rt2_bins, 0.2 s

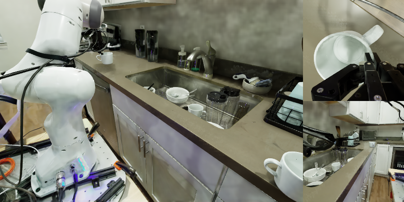R 393 599 109, 8 -11 -99, -53 84 -14, 7. Camera -21 -494 349, 55 67 -50, 77 -63 0

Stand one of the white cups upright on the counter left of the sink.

0 128 131 120 128 128 128 254
